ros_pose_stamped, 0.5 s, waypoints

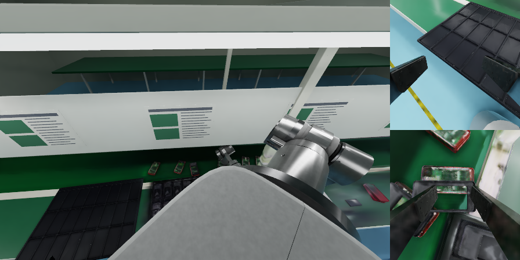R 241 -653 33, -18 -47 -87, -94 34 1, 57. L 548 419 98, 73 0 -69, 2 -100 1, 94. Base. Head -45 41. Camera 41 -41 942, 53 -54 -66, -71 -70 0
right_pose: {position: {x: 0.2407, y: -0.6532, z: 0.0326}, orientation: {x: 0.554, y: -0.791, z: 0.146, w: 0.214}}
right_gripper: {position: 0.0568}
left_pose: {position: {x: 0.5478, y: 0.4195, z: 0.0977}, orientation: {x: 0.919, y: 0.009, z: 0.395, w: 0.001}}
left_gripper: {position: 0.0940}
base: {forward: 0.0000, left: 0.0000, turn_left: 0.000}
head: {pan: -0.783, tilt: 0.717}

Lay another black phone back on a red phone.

right_pose: {position: {x: 0.2321, y: -0.6739, z: 0.0315}, orientation: {x: 0.547, y: -0.796, z: 0.146, w: 0.213}}
right_gripper: {position: 0.0652}
left_pose: {position: {x: 0.5477, y: 0.4194, z: 0.0976}, orientation: {x: 0.919, y: 0.009, z: 0.395, w: 0.002}}
base: {forward: 0.0000, left: 0.0000, turn_left: 0.001}
head: {pan: -0.781, tilt: 0.717}
